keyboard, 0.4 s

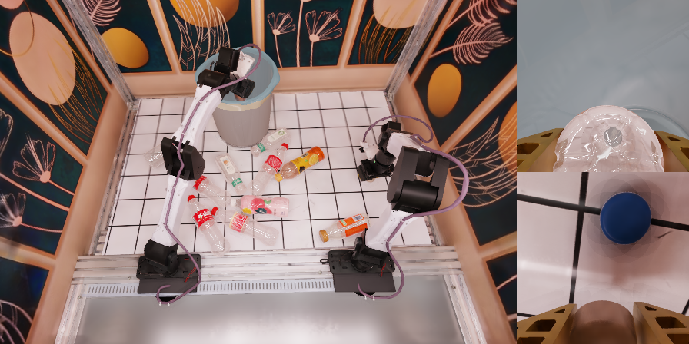R 379 916 488, -2 100 5, 98 1 21, 35. L -81 743 792, 22 67 70, 86 20 -47, 55. Camera 952, -2 87 49, 100 3 0

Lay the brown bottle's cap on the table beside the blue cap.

R> f1 x35 L> d3 f1 s1 e1 x40
